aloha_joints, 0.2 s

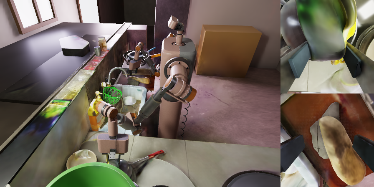R joints 120 -78 -82 -114 3 132 22, 390 -435 232, 20 -12 -97, -54 -84 0, 77. L joints -120 -90 58 -124 35 138 -41, 301 624 282, 3 14 -99, 99 16 5, 49. Camera 92 1125 1059, 12 -82 -56, -99 -14 0
[-2.099, -1.578, 1.012, -2.161, 0.607, 2.416, -0.724, 0.62, 2.089, -1.356, -1.425, -1.989, 0.046, 2.312, 0.388, 0.99]

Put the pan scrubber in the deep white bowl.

[-2.099, -1.578, 1.012, -2.161, 0.607, 2.416, -0.724, 0.55, 2.089, -1.356, -1.425, -1.989, 0.046, 2.312, 0.388, 1.00]
